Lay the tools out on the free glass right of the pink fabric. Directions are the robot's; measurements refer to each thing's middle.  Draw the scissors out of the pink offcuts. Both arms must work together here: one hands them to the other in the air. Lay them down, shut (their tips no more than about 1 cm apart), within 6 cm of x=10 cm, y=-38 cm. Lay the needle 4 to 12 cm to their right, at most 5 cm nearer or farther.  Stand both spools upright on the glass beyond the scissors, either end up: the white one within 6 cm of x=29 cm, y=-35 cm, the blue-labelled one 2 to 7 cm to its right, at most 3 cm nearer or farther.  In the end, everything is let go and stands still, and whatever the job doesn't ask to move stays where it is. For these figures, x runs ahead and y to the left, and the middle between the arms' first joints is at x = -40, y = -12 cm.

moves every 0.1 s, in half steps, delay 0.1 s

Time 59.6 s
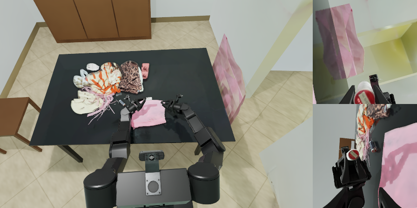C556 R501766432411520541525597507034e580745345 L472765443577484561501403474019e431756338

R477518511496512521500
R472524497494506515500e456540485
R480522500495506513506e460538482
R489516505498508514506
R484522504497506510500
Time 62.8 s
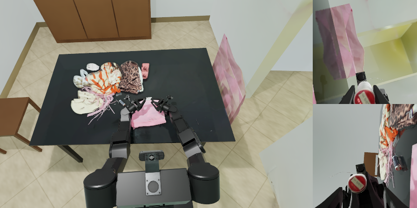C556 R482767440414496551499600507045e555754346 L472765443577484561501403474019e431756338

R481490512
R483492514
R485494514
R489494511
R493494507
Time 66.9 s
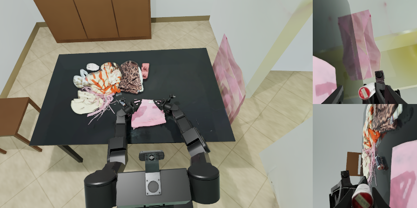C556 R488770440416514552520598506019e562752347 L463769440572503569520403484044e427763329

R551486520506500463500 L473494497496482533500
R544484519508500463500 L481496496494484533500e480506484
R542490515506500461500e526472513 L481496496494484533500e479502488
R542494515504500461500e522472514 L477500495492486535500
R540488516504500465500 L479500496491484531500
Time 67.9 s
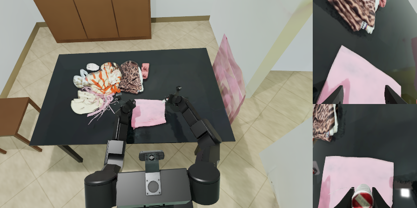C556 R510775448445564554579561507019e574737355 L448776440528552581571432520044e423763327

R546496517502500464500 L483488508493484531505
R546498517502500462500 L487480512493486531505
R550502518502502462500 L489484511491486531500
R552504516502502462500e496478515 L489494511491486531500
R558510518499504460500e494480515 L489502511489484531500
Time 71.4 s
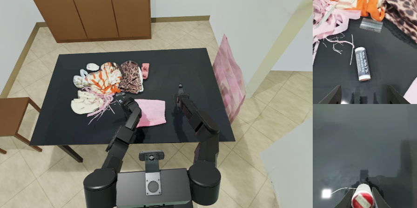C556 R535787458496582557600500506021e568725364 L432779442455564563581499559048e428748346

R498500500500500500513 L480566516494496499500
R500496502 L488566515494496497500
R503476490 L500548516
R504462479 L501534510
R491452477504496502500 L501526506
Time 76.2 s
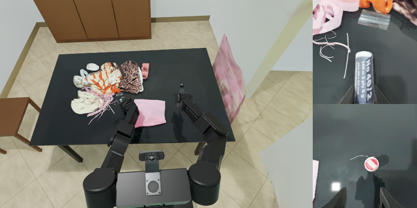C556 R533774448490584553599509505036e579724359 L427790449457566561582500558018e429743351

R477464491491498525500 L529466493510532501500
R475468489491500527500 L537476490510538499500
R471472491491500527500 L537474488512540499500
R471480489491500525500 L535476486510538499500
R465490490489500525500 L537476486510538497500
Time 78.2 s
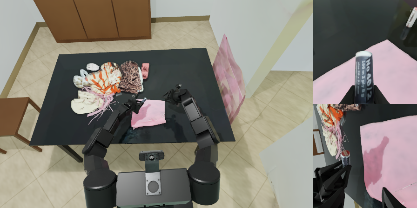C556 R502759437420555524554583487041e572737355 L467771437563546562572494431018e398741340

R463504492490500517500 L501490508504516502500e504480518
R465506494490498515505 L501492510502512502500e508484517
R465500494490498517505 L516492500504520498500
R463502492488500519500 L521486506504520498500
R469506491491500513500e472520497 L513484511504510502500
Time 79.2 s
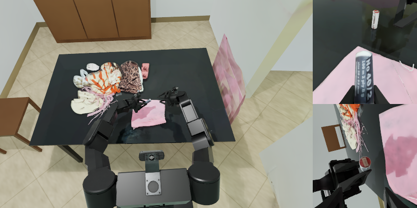C556 R495757435411542520538590479045e567742354 L473768434580543542548498412018e401732348

R486500500 L509494507502508502500
R492498499 L505496506
L505496506
L505494506
L505494506
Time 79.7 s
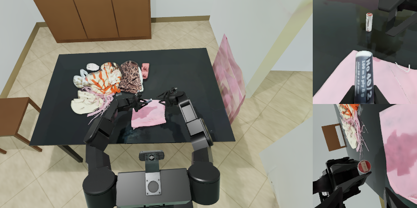C556 R493758435411541519537590478045e565743354 L475767434583542537541499409018e403729351

L505494506
L507492505
L504494504
L502496502
hold
hold
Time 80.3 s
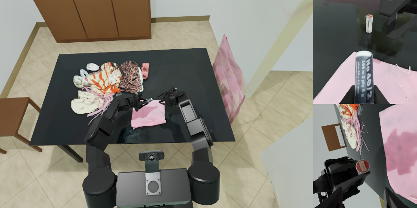C556 R493758435411542519537590478045e565743354 L476766435583541537541500409018e403729352

R480508504
R463516508
R453520507
R458514507
R473510509
R487504508
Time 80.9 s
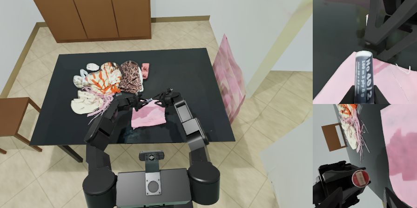C556 R486762435411541519536590477045e560743355 L476766435583541537541500409018e403729352

R487504506
R487504508
R483504506
R482504504
R484504504
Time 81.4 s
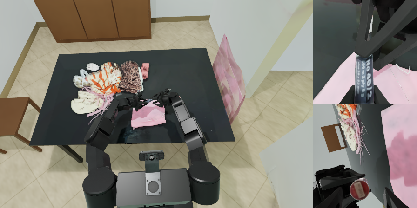C556 R482764437411541519536590477045e557743357 L476766435583541537541500409018e403729352

R485502506
R489500505
R493498505
R498498504
hold
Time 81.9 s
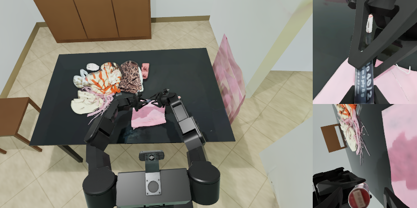C556 R480765437411541519536590477045e555743357 L476766435583541537541500409018e403729352

R498496502
R498496502
R498496502
hold
hold
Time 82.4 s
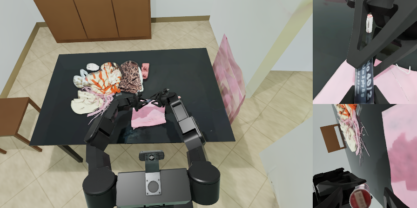C556 R480765437411541519537590477045e555742358 L476766435583541537541500409018e403729352

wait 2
R500500500500498500494
R500500500500498500494
R500502500500500500488
R500500498500500502488
R500502498500500502488
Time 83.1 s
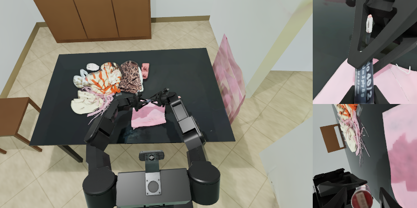C556 R480764438411541519537590478032e554742358 L476766435583541537541500409018e403729352

R500500498500500500488
R500500498500500500488
R500498500500500502489
R500500500500500500489
R500500500500500500494
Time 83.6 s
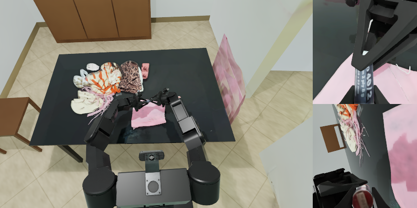C556 R480764438411541519537590478018e554742358 L476766435583541537541500409018e403729352

R500500498500500500494
R500500500500500500494 L500500500500500500526
R500500500500500500504 L500500500500500500526
L500500500500500500518
hold
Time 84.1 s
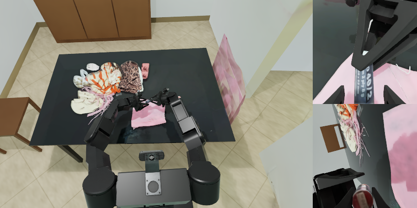C556 R480764438411541519537590478018e555742358 L476766435583541537541500409042e403729352

hold
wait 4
R528492499502500496500 L471496491498494500500
R556486498505500491500 L444492484496488502500
R564480499509500489500 L435484477498488498500
R584496509510502479500 L430506472496484500500
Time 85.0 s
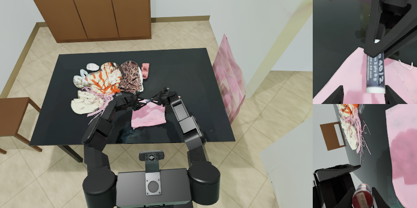C556 R482761437411542518539590480018e556742358 L470765434580544540546499411044e399729349

R582508511511502473500 L431514474494478501500
R559504509511500477500 L448510472494484501500
R558498514513500474500 L451510473494482501495
R565496519515500470500 L445508478494476501495
R563490519515500474500 L449512474496480500500
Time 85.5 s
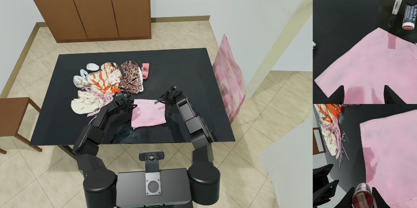C556 R496765439422558522556582486019e565739357 L453767432568550553563497422040e388734338

R567494519515502474500e530484499 L443518474494480501500
R566500517515500470500e530486497 L441516476492476501500
R554496512512500479500 L447512478494480501500e479524454
R562494517513502474500 L445514476494480501495e480524452
R570494518515502470500 L441516478494474503495
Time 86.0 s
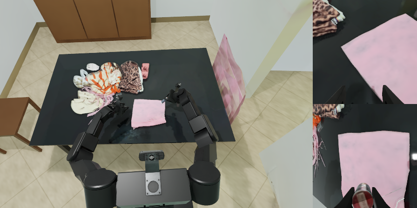C556 R508766442436571528573569494019e571735357 L437771430554556563578494438038e382738328

R562492517513500474500 L445514478494478505500
R564494517515500474500 L441516476494480505500
R567496519515500472500 L437516479494476503500
R562496515513502474500 L443516478492478503500
R567492519513502474500 L441520476493478505495
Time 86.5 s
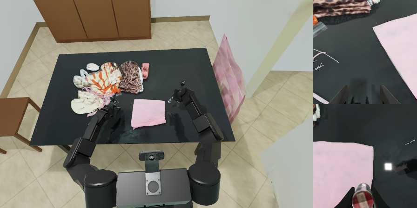C556 R521768445452580536586551500018e576731357 L422775428537561570590494457034e378740321

R566494517515500472500 L439516479494476505495
R564494517513502474500 L445516478494478503500
R564500515513502474500 L441518476493478505500
R562502517515500470500 L437518479493476505500
R556502514511500475500 L443514480494478505500
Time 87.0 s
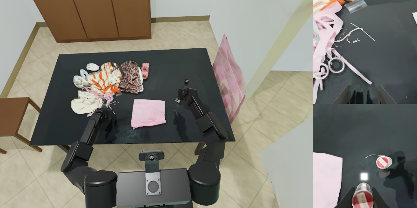C556 R533769449470584545595531505018e580728357 L406779425518567572598496479029e376741316

R556510518511502475500e510496497 L439518479493476505495
R559522522513502470500e504500498 L437520479493476505495
R550532514509504477500 L441518480492478503500
R544546517506504479500 L462514482494488503500e500510484
R538554520506502479500 L485510488e502512486
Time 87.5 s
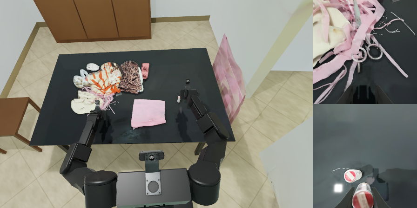C556 R543771454488582556599509508018e581727357 L393781423501571570600500498024e375742314

R538550514500504484500 L499512488
R511544509499502492500 L505516487
R503538512 L505516489
R505538507 L505514489
R511532507 L505508493
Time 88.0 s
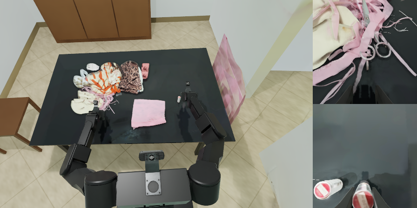C556 R547781457495581558600501508018e578727359 L391782422500572570600500500024e375742313

R511520505 L504502498
R508516503
R504512504
R506516503
R506518501
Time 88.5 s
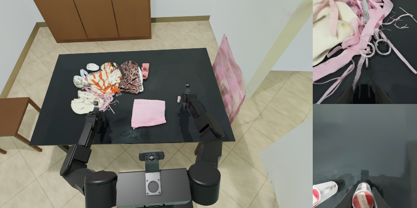C556 R547786458495582557600501507018e575728360 L391783422500572569600500500024e375743312

R506518501
R504514500
R506512497
R506508499
R506508499
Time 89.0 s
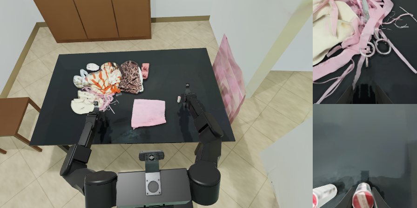C556 R547787459495581558600501507018e574728360 L391783422500572569600500500024e375743312

R508510497
R506506497
R506506497
R506506497
R506506497
R506506497
R506506497
R504506498
R504506498
R504504498
R504504498
R502506498
R502504498
R504504498
R502504498
R502504498500500498520 L502516522
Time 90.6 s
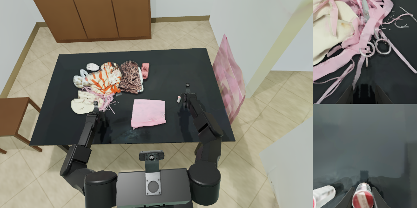C556 R548787459496581558600500507018e574728360 L391783422500572569600500500024e376743313

R502504498500500498520 L505532544
R498500498500500500513 L501546558498500498500
R491482507 L497534567
R489478511 L485518542
R494464497 L486508516
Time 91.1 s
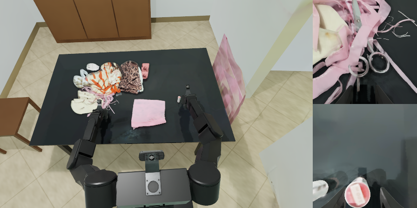C556 R549790457498583556600498506037e574729360 L394791431503571570600498498024e381744321

R494454485 L488500503
R488446481506496503500 L491496505
R510472485 L491496505
R510482485 L493492505
R504480485 L494490505
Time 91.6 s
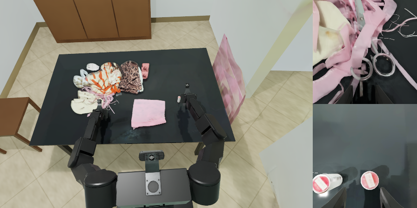C556 R546783455496582557600500507037e578729358 L393792432502573569600499499024e382743323

R503474488 L498494502
R509478491 L498496502
R511482491
R509484489
R509482489
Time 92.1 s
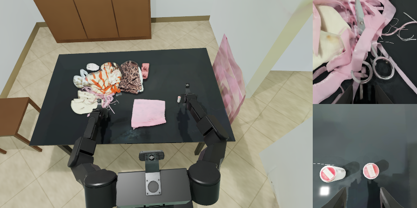C556 R546779452496582557600500507037e581729356 L393791433502572569600499499024e382743323

R509484491
R509488495
R510494497
R510496497
R510496497
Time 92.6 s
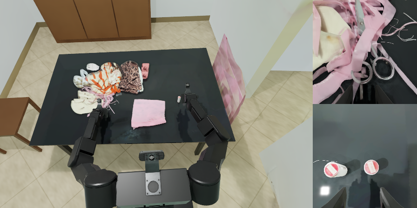C556 R546777451496582557600500508037e582729355 L393791433502572569600499499024e382743323

R508496497
R504496500
hold
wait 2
L498510500
L496520502
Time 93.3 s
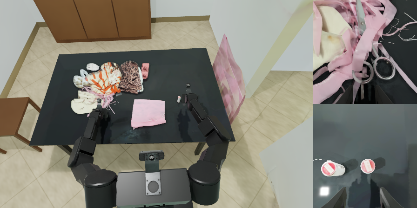C556 R547777451496582558600500507037e584729354 L392791433502572570600499499024e382743323

R493488495502488500500 L496524500
R487476489506478499500 L500522502
R487468487508474499500 L506518503
R482470486508474499500 L510518503
R478474484508474499500 L514514502
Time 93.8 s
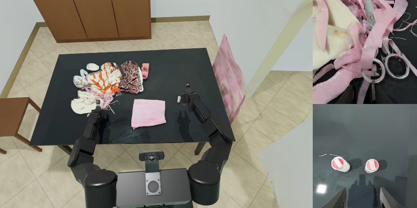C556 R546772449489579560598498521037e588727353 L389795433500572570600500500024e382742324

R474476483508472499500 L516514500
R472484481506474499500 L516512500498500498492
R470488481506474499500 L516512500498500498492
R464492480506472499500 L518496496498502498488
R464494480506474499500 L515480490498502498490
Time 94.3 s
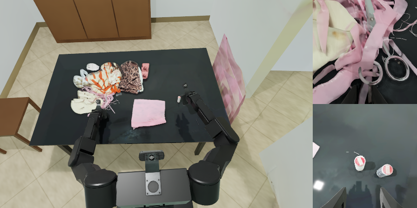C556 R540766446475575561590495543037e593725350 L390795433501571570600500499013e382743323

R466494480506474499500 L514466466502502498492
R466494480508474499500 L516460444
R470494483506476499500e502502496 L511470422
R472496485504478500500 L511470422
R477496491504486502500 L519466437506504499498
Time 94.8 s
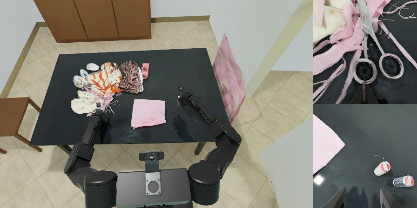C556 R532765441462572558578491562037e594724349 L392792422500574568600500500002e378745314

R472496487506482499500 L528464443508508499498
R464494482508474499500 L534462442508514501498
R466494482508474499500 L546464459506524503498
R470494483508474497500 L555462484507532507498e488492485
R470490485508474497500 L561460503509536507500e495490507
